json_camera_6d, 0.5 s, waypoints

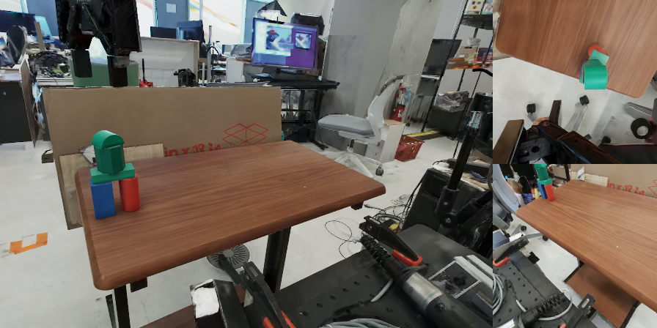R -202 -113 391, -8 92 39, 80 30 -52, 88. Camera 275, 8 -91 -40
{"arm": {"position": [-0.202, -0.113, 0.391], "rotation": [0.595, -0.267, 0.758, 0.799, 0.295, -0.524], "gripper": 0.088}}

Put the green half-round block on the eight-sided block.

{"done": true}
